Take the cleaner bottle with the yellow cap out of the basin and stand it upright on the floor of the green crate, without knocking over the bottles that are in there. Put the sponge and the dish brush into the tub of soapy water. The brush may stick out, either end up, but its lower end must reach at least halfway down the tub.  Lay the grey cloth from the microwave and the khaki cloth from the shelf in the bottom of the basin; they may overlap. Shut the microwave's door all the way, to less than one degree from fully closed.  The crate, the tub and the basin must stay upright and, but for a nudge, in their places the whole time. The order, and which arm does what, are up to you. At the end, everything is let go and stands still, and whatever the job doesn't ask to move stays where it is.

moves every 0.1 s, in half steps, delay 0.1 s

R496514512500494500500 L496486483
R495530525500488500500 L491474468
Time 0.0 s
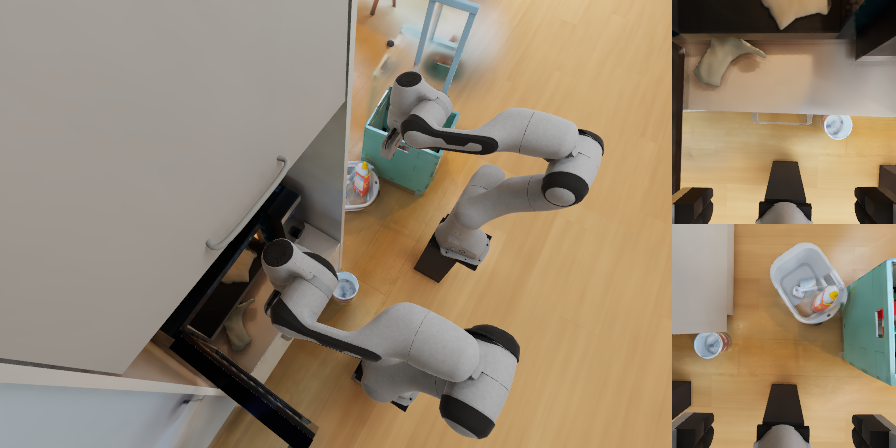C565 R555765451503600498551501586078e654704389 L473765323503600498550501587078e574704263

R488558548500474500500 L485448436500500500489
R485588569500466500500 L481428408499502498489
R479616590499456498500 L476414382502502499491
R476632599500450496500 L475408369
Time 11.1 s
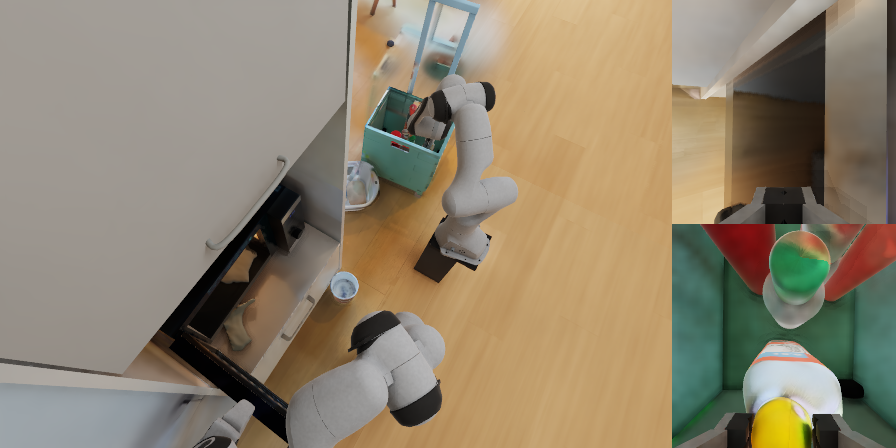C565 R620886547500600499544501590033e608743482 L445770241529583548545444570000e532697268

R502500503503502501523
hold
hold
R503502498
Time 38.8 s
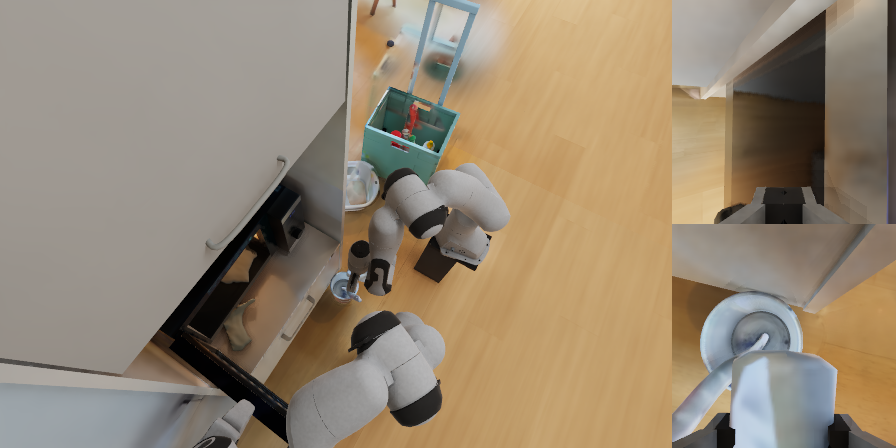C565 R522892375498600502535499594042e557740379 L445770241529583548545444570000e532697268

R435604485502510511500
R449600495502506506500
R460590497500504504500
R468574495499504506500
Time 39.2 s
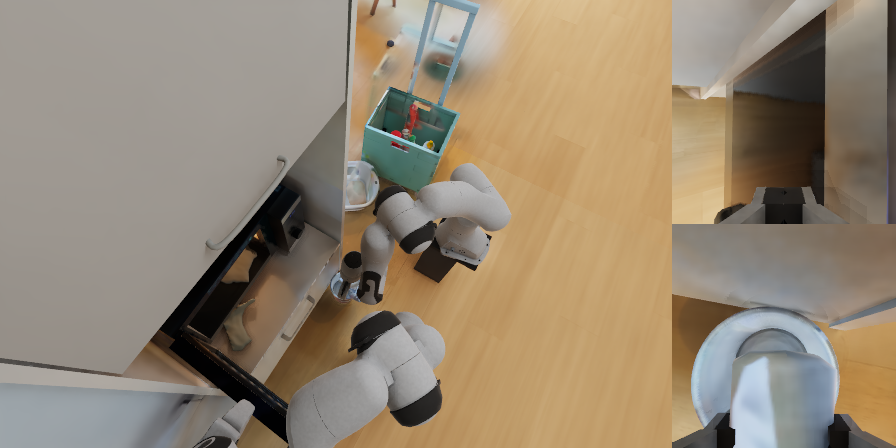C565 R516907374497600504538498593042e552755375 L445770241529583548545444570000e532697268

R475562490497504507500
R480554487497502507500
R485552488
R489548486
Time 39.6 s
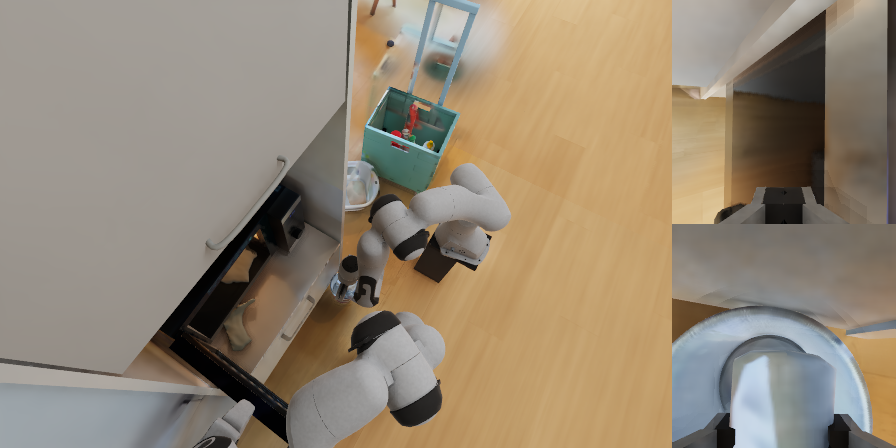C565 R514917375495600505538497592042e550765374 L445770241529583548545444570000e532697268

R490546485
R493532481494502502518
R497522481496502500518
R502516484494502499512
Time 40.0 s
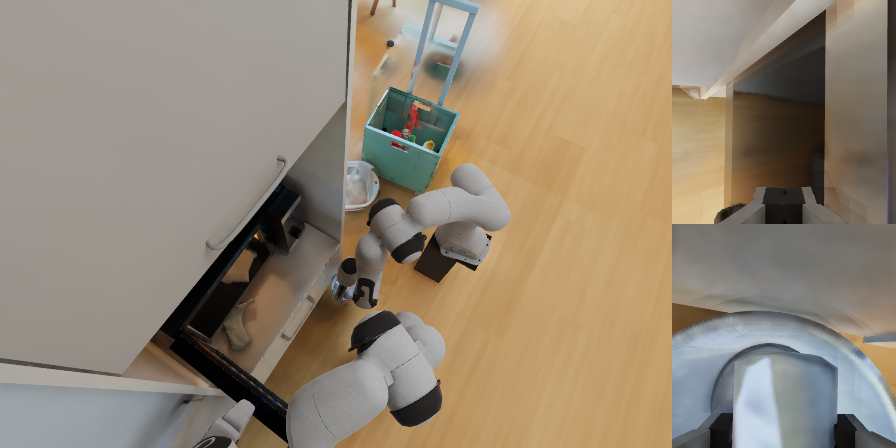C565 R512921374494600505538498592060e549770374 L445770241529583548545444570000e532697268

R502512489e492508517
R500506488
R500502488
R500500493
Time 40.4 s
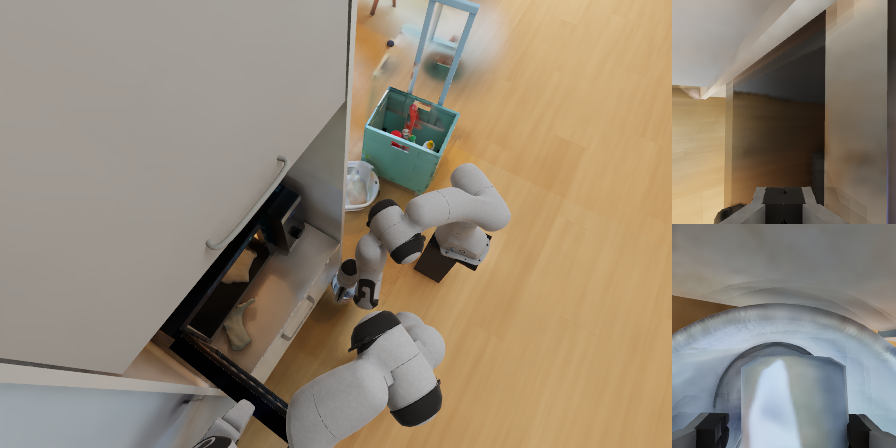C565 R513923374494600504539499592060e549772375 L445770241529583548545444570000e532697268

R501500494
hold
hold
hold
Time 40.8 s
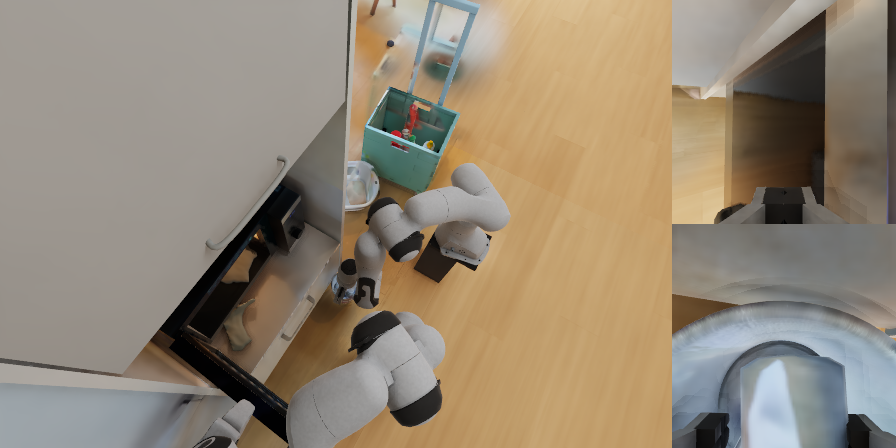C565 R513923373495600502539500592060e549772376 L445770241529583548545444570000e532697268

hold
hold
R501476502
R501454502
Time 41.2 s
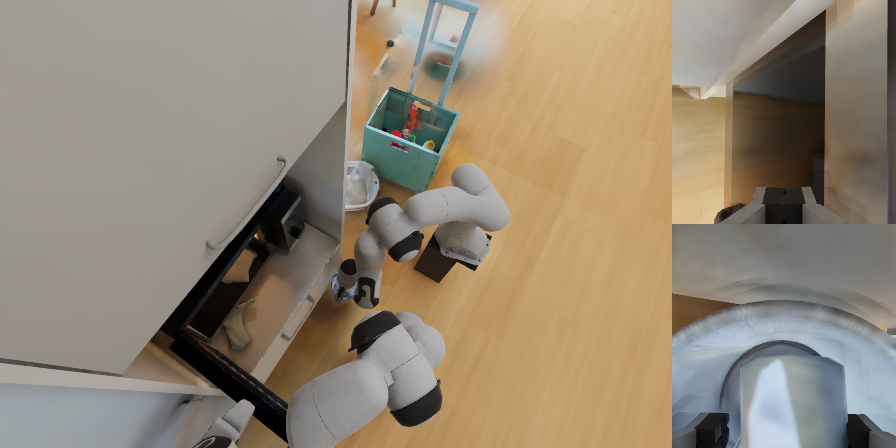C565 R512923373495600502539500592060e548771376 L445770241529583548545444570000e532697268

R504416500
R506380498
R514340489502498499500
R524314478
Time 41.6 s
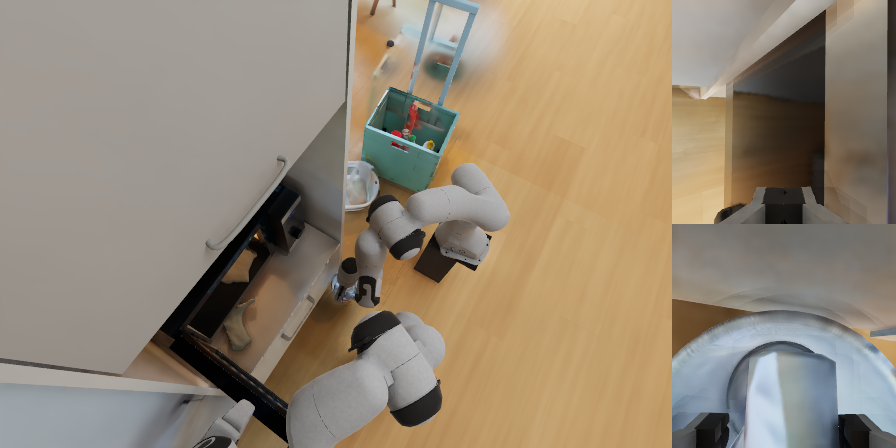C565 R512915373493600502539501592060e551763376 L445770241529583548545444570000e532697268

R540294470504498495500
R553282464506498494500
R552276462506496494500
R545276459505496497500
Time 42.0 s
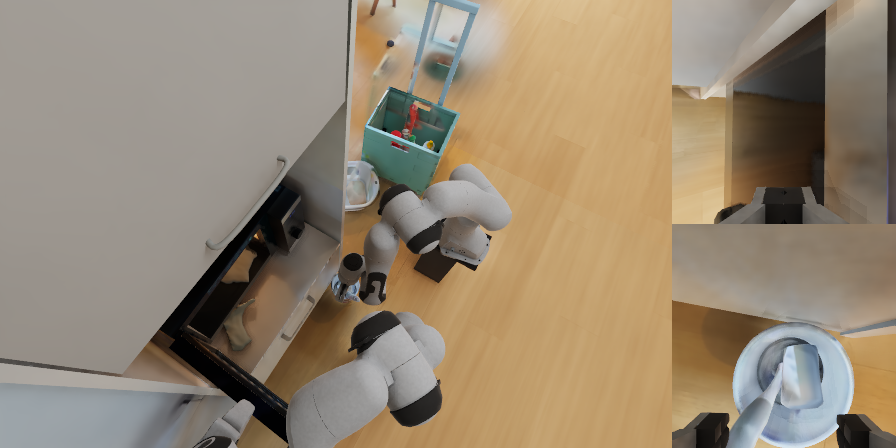C565 R515889367494600504536498593060e562741372 L445770241529583548545444570000e532697268

R526282459502490499500
R510288460500486500500
R488298463499480503509
R472304464497476507509
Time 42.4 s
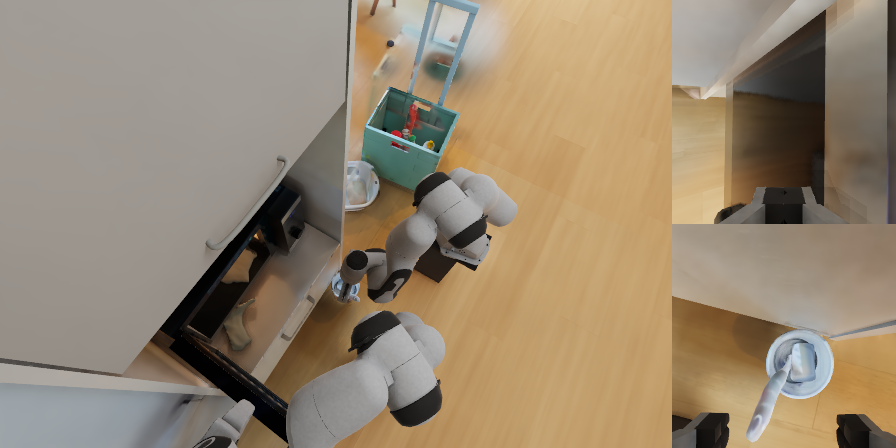C565 R513859360491599506528497596064e582719369 L445770241529583548545444570000e532697268

R458318461495472508511
R451328453494470506505
R436350441494468506507
R421366430494468509500
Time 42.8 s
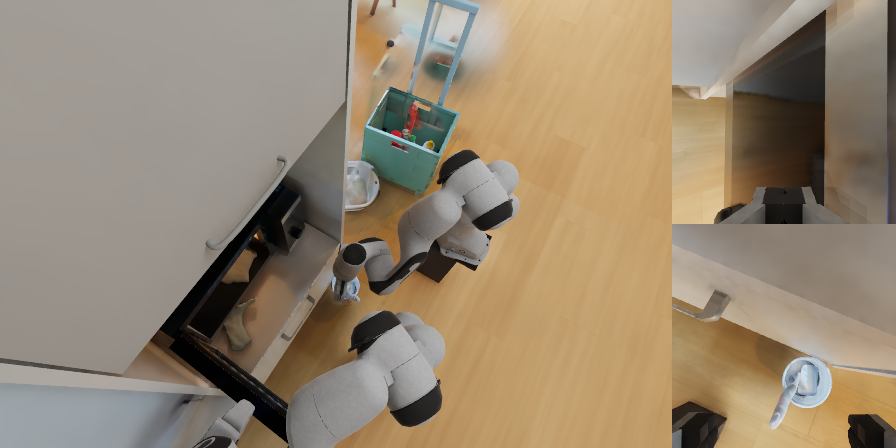C565 R503834354483599503513499599074e592709376 L445770241529583548545444570000e532697268

R401394416495462510500
R388418408498458511500
R373446399499456513500
R359468389499456513500e425562453
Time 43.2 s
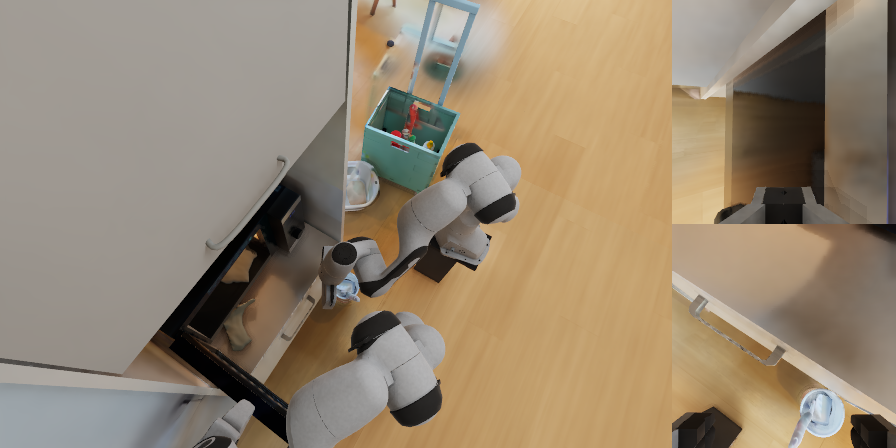C565 R488818342475597497493501600076e591709377 L445770241529583548545444570000e532697268

R348488379499456513500e406582446
R341496372496456512500
R338502374495458515500
R338502374491462520500
